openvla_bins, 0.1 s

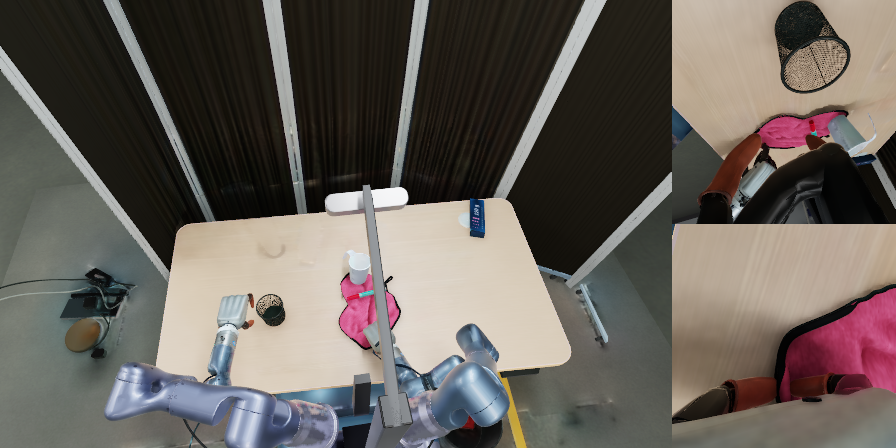R 131 408 1396, -14 61 78, -41 -75 52, 7, tips -4 102 106, -18 112 138, -21 86 87, -36 86 75, -51 88 65. L -259 276 1267, 56 28 78, -3 -93 35, 35, tips 26 90 117, 47 121 137, 39 78 83, 51 81 67, 66 79 55. Camera 1397, -3 -57 -82

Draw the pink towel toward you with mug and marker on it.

126 132 126 128 128 128 1 128 128 128 128 128 128 128 128 128 128 128 128 128 128 128 140 125 131 122 129 129 81 128 128 128 128 128 128 128 128 128 128 128 128 128 128 128
